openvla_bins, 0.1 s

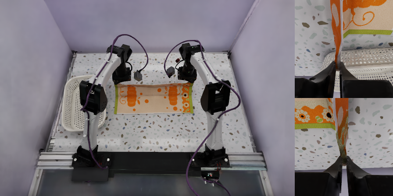R 256 -99 1020, 4 46 89, 4 -89 46, 9. L -178 -93 1020, -3 47 88, 3 88 -47, 9. Camera 980, -1 -47 -88

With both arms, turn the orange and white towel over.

128 123 146 134 128 128 0 128 123 147 134 128 128 0
